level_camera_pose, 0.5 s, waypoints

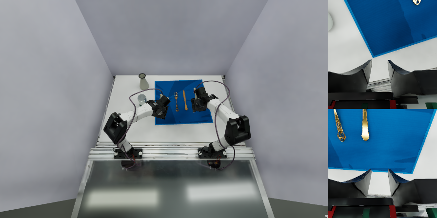R 252 866 491, -5 91 40, 99 0 13, 44. L -32 867 438, 12 91 40, 96 1 -29, 43. Camera 972, 0 86 50, 100 0 0
R563716373495591540599500513044 L492717360512591540596501471043

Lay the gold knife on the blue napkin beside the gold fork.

R564715369494591542599499515045 L492717360511591540596501471044
